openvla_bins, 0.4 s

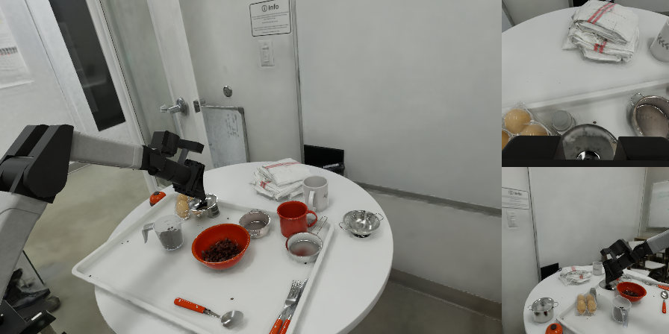R -154 93 904, 57 30 77, 76 18 -63, 12. Camera 592, -14 -89 -44

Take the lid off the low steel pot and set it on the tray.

44 136 142 123 135 139 0
